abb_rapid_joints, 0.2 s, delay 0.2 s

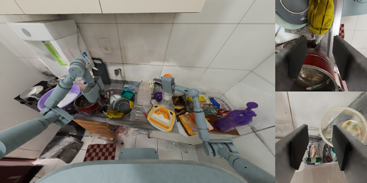R joints 136 -77 -96 -90 55 59 46, 682 -162 224, 73 62 -28, -8 -33 -94, 36. L joints -150 -75 136 -115 -57 129 25, 477 276 203, 1 0 -100, -99 11 -1, 40. Base. Camera 122 1 680, 69 0 -73, -1 -100 -1
T_ROB_R: MoveAbsJ [135.7,-77.3,-95.5,-90.3,54.6,59.2,45.6], vmax, fine, tool0;
T_ROB_R: g_MoveTo 35.8;
T_ROB_L: MoveAbsJ [-149.6,-75.0,135.6,-114.9,-57.1,128.8,25.3], vmax, fine, tool0;
T_ROB_L: g_MoveTo 40.1;
Set_base [0.0,0.0,0.0];

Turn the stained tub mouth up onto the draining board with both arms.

T_ROB_R: MoveAbsJ [135.9,-77.7,-95.6,-88.9,55.0,58.3,44.4], vmax, fine, tool0;
T_ROB_R: g_MoveTo 36.4;
T_ROB_L: g_MoveTo 39.7;
Set_base [0.0,0.0,0.2];
